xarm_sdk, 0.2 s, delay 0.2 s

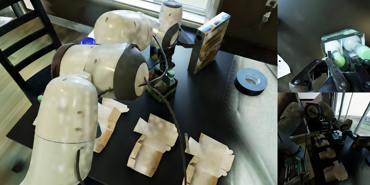R 721 -118 149, -1 0 -100, -78 -63 1, 29. Camera 0 -175 955, 56 14 -81, 24 -97 0
arm.set_servo_cartesian([721.1, -118.0, 149.0, 179.6, 0.5, -51.2])
arm.set_gripper_position(285)

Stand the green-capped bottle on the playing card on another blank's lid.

arm.set_servo_cartesian([717.2, -116.9, 174.8, 179.2, 0.3, -52.7])
arm.set_gripper_position(0)
